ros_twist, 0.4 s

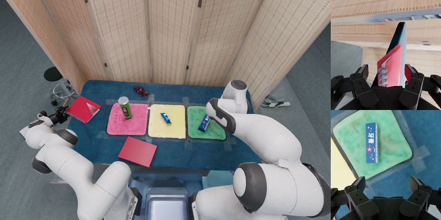R 453 -290 249, 7 -3 -100, -44 -90 0, 80. L 574 786 3, 84 -41 -34, 31 -15 94, 65. Camera -87 17 1123, 55 2 -84, 7 -100 2

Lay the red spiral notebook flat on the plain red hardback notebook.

right_twist: {linear: {x: 0.000, y: 0.000, z: 0.000}, angular: {x: 0.00, y: 0.00, z: 0.00}}
right_gripper: {position: 0.080}
left_twist: {linear: {x: 0.001, y: 0.003, z: 0.000}, angular: {x: 0.00, y: 0.00, z: 0.01}}
left_gripper: {position: 0.025}
